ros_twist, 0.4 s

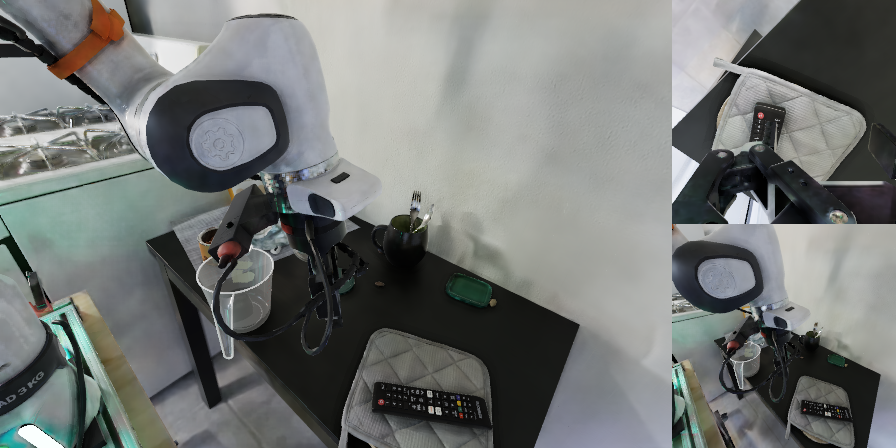R 344 -210 172, 11 -18 -98, 68 73 -5, 72. Camera 102 -438 513, 61 58 -53, 70 -71 3

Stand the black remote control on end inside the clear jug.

twist: {linear: {x: 0.018, y: -0.096, z: -0.052}, angular: {x: 0.01, y: -0.09, z: -0.21}}
gripper: {position: 0.072}
